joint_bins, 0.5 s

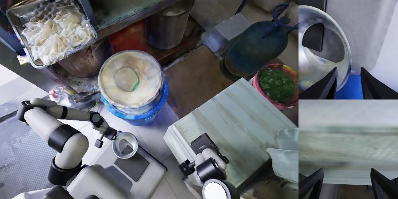R joints -138 64 -108 -106 -13 -38 -63, 354 -234 735, 42 -27 -87, 36 93 -11, 68. L joints -29 82 -81 -118 -73 -29 -20, 141 195 283, -16 -35 -92, -17 93 -32, 33. Camera 216 -51 1324, 26 19 -95, 58 -81 0

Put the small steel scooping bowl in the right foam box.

128 128 128 128 128 128 128 196 138 116 127 135 124 137 125 94
